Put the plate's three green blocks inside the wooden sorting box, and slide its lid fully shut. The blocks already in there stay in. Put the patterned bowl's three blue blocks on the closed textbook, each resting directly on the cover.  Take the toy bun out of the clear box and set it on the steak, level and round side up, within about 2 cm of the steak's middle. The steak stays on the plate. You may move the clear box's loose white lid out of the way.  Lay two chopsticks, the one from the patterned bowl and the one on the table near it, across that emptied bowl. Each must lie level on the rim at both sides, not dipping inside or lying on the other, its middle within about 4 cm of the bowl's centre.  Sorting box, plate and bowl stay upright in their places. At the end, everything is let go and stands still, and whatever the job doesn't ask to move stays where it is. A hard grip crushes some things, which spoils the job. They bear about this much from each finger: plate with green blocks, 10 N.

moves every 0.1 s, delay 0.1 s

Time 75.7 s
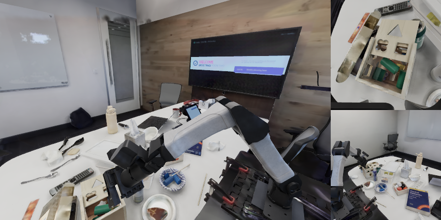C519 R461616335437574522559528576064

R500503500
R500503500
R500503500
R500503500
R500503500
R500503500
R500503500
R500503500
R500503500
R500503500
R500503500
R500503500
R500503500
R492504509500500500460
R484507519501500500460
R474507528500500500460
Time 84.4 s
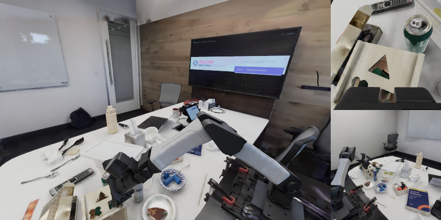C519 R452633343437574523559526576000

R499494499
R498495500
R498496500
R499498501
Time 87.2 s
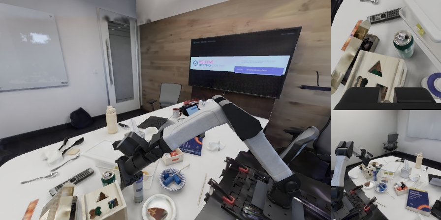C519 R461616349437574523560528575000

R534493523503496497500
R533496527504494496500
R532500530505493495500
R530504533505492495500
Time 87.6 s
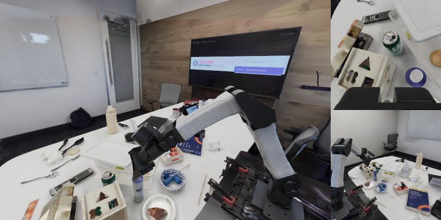C519 R472611356437575523559526577000

R529506534505491494500
R526508536506491494500
R524510536506490493500
R518514538506490493500
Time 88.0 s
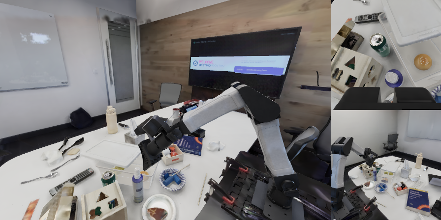C519 R480610367438575523555521581000

R514518540506489493500
R513519541506489492500
R513521540506489492500
R510523541505489493500
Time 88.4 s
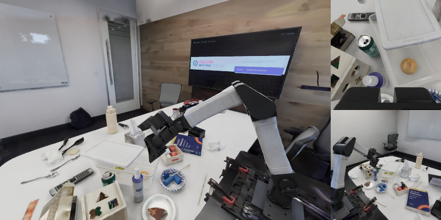C519 R485611380440577522550514585000

R509527541505490492500
R509530539505490492500
R508530534505490493500
R505526524503491494500
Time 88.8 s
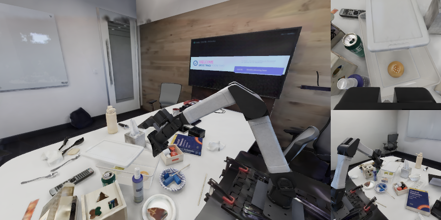C519 R488613392441578522544508589000

R500527519503492494500
R496527516502493495500
R496529515502494495500
R499530515501496495500
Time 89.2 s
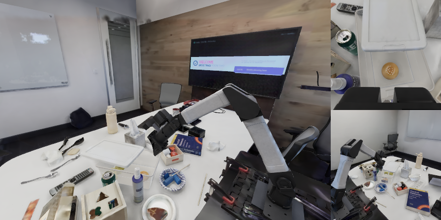C519 R488616397441578520538504592000

R498528512501497495500
R496526510501497496500
R495525508501497496500
R495526506500498496500
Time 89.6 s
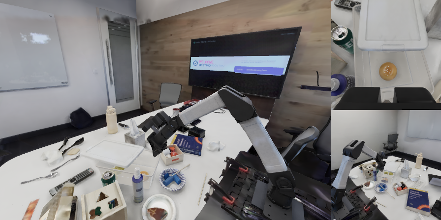C519 R487620399442579520535502593000

R495526506500498496500
R496524505500498497500
R498522504500498497500
R499520504500499497500
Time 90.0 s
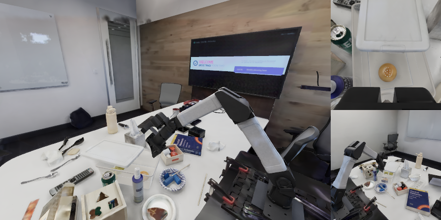C519 R486621400443580520534502594000

R498520504500499497500
R499520504500499497500
R500518502
R501512502
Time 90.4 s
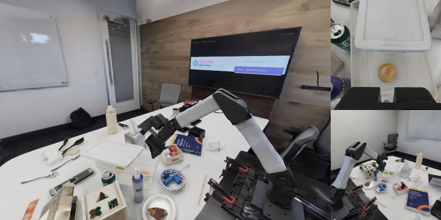C519 R486625400444581519534501594000

R499503502
R498498503
R498497502
hold
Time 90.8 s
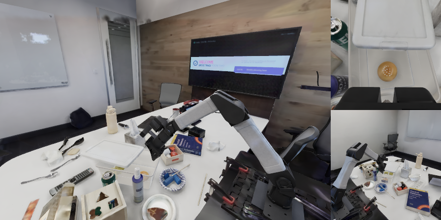C519 R486627400445581518533501594000

hold
hold
R494509502500500500540
R486518504500500500540
R479527501500499500540
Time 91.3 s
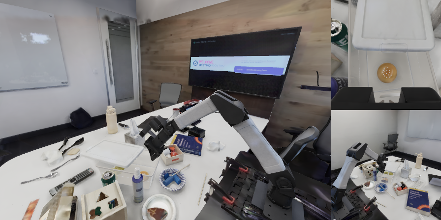C519 R484627401444580519533501594019

R477533496499498499540
R477533497499498499526
R474531497500498500514
R481519495
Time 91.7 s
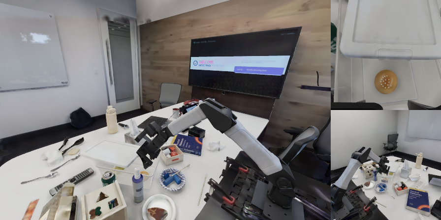C519 R477637404444581518532501595075

R484516497
R485515499
R485516500
R492520498499500499500
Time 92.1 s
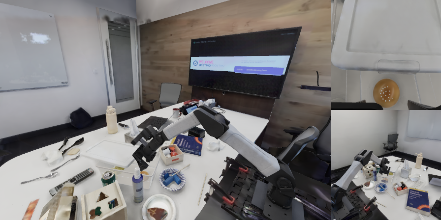C519 R471642406442579519532500595075

R496520496
R497518496
R496514497
R497508496
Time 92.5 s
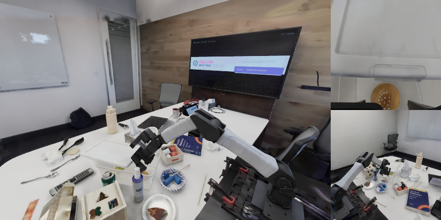C519 R470647407442579519532501595075

R500508496499501499500
R501510497
R501513498
R501514498
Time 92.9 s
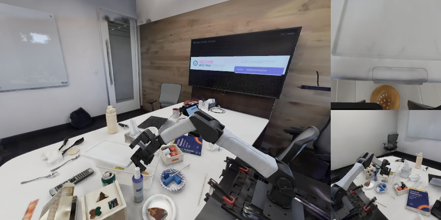C519 R469649407442579519532501595075

R501511498
R501506498
R500503498
R500502498
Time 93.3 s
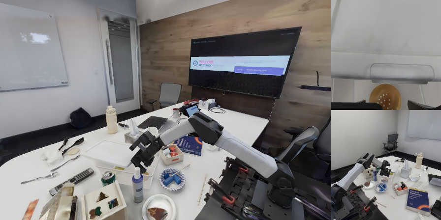C519 R469651407443580518532501595075

R500502498
R501503498
R501503498
R501502499
R501502499
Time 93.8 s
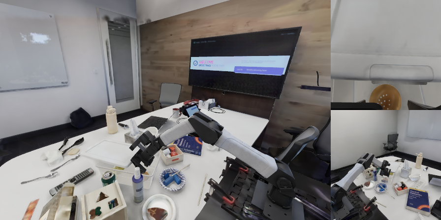C519 R469651407443580519532501595075

R501502499
R501502499
R501502499
R500502499
hold
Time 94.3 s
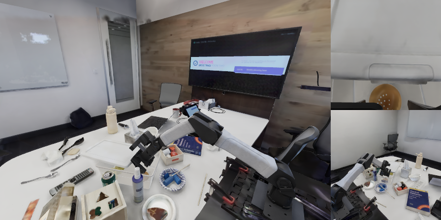C519 R469652407443580519533501595075

hold
hold
R499498499
R499498500
